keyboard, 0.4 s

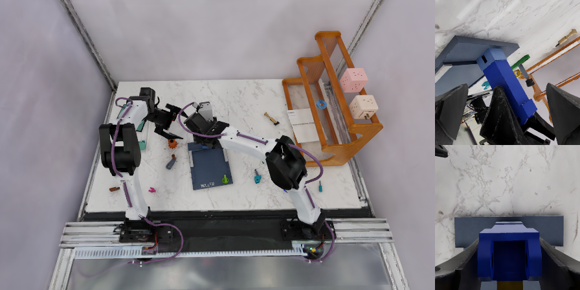R -62 859 544, -12 69 72, 99 0 17, 50. L -157 857 582, 61 78 17, 40 -48 78, 86. Camera 953, -1 87 50, 100 1 0

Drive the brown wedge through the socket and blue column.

R> r8 s2 L> a3 r3 s4 q1 j1 x40
